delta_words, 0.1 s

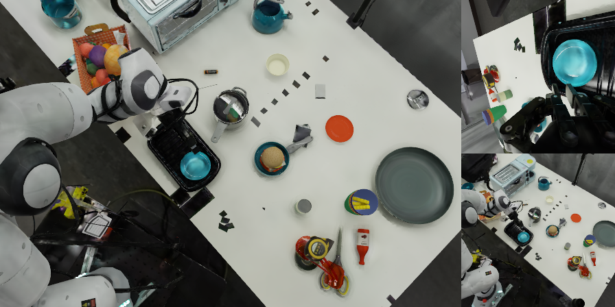R -112 1088 274, 42 72 -55, -44 69 57, 18. Camera 1179, 0 97 23, 100 0 0

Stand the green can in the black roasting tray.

R right 32 up 4 near 22 tipaway 5 ccw 1 tipleft 3
